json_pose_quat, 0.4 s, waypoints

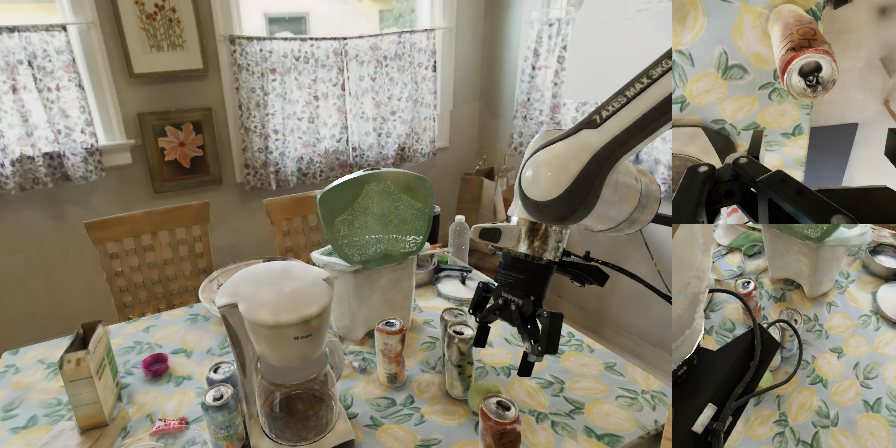R 341 7 231, 4 37 -93, -90 41 12, 88. Camera 153 554 679, 63 -68 -36, -75 -66 -6
{"arm": {"position": [0.341, 0.007, 0.231], "rotation": [0.120, -0.521, 0.831, 0.150], "gripper": 0.088}}

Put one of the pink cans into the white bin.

{"arm": {"position": [0.331, -0.005, 0.203], "rotation": [0.175, -0.596, 0.769, 0.153]}}
